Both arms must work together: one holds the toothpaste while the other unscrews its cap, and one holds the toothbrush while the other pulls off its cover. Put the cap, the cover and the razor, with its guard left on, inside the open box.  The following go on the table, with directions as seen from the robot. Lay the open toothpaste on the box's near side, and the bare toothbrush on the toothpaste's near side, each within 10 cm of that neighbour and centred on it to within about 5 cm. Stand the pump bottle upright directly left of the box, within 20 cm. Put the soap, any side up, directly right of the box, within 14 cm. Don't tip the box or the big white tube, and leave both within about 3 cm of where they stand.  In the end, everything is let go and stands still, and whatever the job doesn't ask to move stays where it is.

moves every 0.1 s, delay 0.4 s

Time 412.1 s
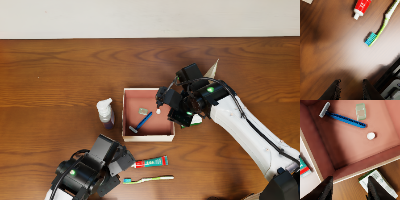C567 R527678309467594511543504590038 L465683265511599512566502425026

R564503463500505495500 L499486510506507495500
R552504468500502496500 L504488505505506496500
R541504472501499496500 L504489505504504496500
R523505481500497497500 L504489505504502497500
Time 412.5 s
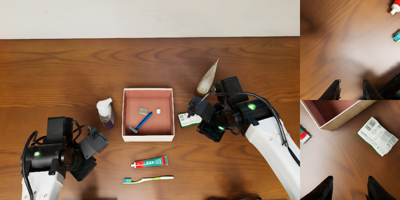C567 R551676297475596514558503581038 L453680274515598513572498430026

R511506486500496498500 L503490504504501497500
R504506490500496499500 L503492503503501497500
R503506490 L502494501502500498500
R503506491 L501496501
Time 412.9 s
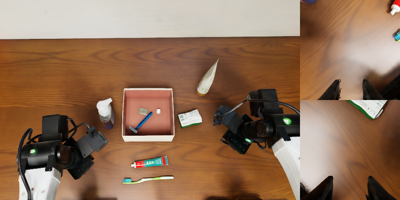C567 R566675291479597515563501578038 L454679275517598514569499427026

R503506491 L500498501
R502504494
R501502497
hold
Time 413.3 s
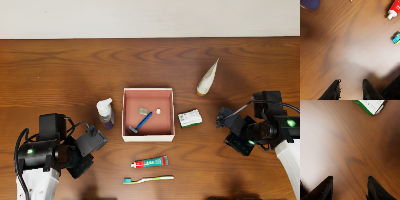C567 R566676290479597515561501579038 L454677275519597516568499427026

hold
hold
hold
hold
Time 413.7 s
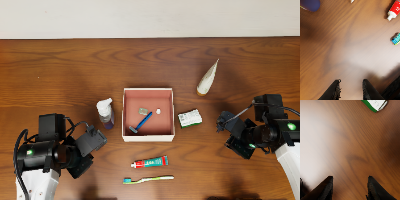C567 R567676288479597515560501580038 L454677275520597516568499427026

hold
hold
hold
hold
